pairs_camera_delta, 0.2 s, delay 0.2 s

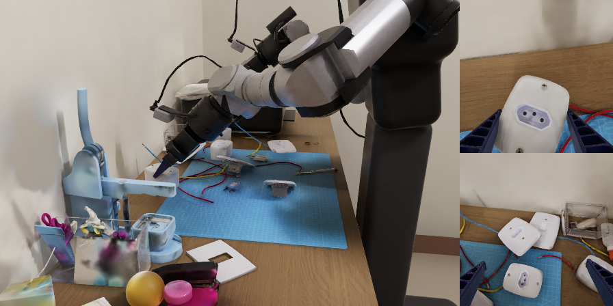R -13 -202 1381, -80 56 20, 0 -32 95, 103. L -171 42 1080, -68 61 41, 27 -31 91, 69. Camera 481, 0 -94 -33

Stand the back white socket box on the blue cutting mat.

L: position x=+22 y=+15 z=-44 rotation rx=+0.1 ry=-12.1 rz=-4.3 grip=-41
